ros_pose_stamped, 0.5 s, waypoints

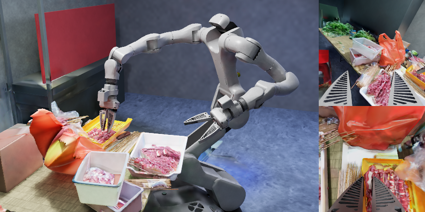R 662 23 134, 22 25 -94, 75 -66 0, 23. L 354 434 248, 93 -1 -37, 11 -95 30, 116. Camera 970 1686 874, -32 -88 -34, -94 34 0
right_pose: {position: {x: 0.6622, y: 0.0232, z: 0.1338}, orientation: {x: -0.897, y: -0.408, z: -0.154, w: 0.072}}
right_gripper: {position: 0.0229}
left_pose: {position: {x: 0.3541, y: 0.4340, z: 0.2476}, orientation: {x: 0.818, y: 0.131, z: 0.553, w: 0.092}}
left_gripper: {position: 0.1163}

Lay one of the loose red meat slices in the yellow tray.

right_pose: {position: {x: 0.6751, y: 0.0122, z: 0.1130}, orientation: {x: -0.900, y: -0.400, z: -0.155, w: 0.076}}
right_gripper: {position: 0.0217}
left_pose: {position: {x: 0.3542, y: 0.4341, z: 0.2477}, orientation: {x: 0.818, y: 0.131, z: 0.553, w: 0.092}}
